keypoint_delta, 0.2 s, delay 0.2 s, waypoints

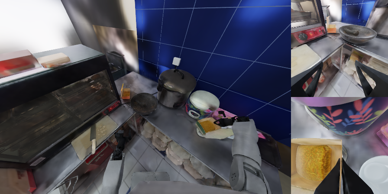R 689 762 373, -27 88 39, 95 19 25, 3. L -195 769 297, 0 32 95, 100 0 0, 89. Base. Camera 892, 0 72 69, 100 0 0

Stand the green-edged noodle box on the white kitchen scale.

R531521509501500500492498499 L499500500501500499501500500 B500500500
